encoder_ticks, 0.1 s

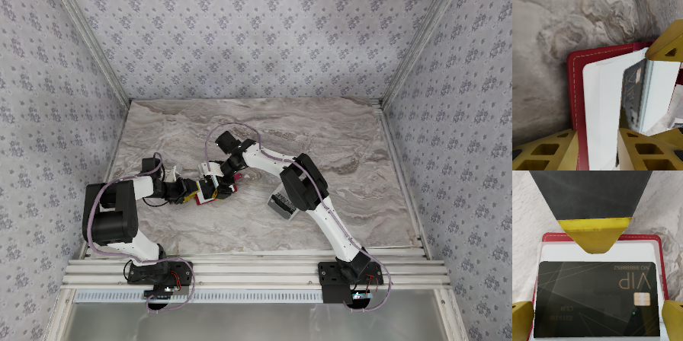R joints 45 142 114 -40 -41 -57, 304 163 25, -27 66 -70, 93 36 -2, 86. L joints 6 92 36 -17 44 -22, 280 221 20, 28 -66 -70, 26 -65 72, 23. Camera -167 -1 955, 50 0 -87, 0 -100 0
2564,3666,3344,1590,1585,1395,86,2111,3093,2453,1849,2553,1796,23

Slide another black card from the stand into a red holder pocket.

2564,3655,3339,1585,1601,1386,93,2113,3103,2454,1839,2535,1805,23
